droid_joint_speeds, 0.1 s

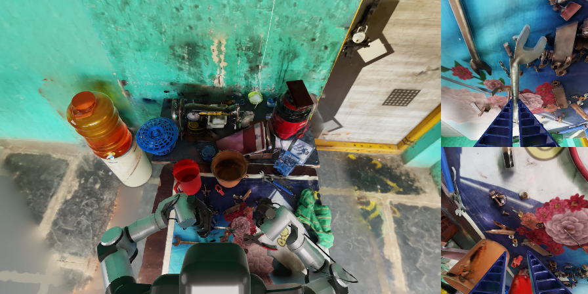R joints -22 -45 17 -129 -37 89 69, 388 -197 114, 43 8 -90, -83 43 -36, 29. L joints -52 39 -49 -106 67 79 -62, 316 0 75, -3 -33 -94, 100 -8 0, 9. Camera 33 -45 1310, 50 1 -87, -1 -100 -1

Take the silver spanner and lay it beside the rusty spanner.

[-0.07, -0.15, 0.00, 0.22, -0.16, -0.15, 0.02, 0.71, 0.16, 0.14, 0.00, -0.24, -0.05, -0.03, -0.06, 1.00]
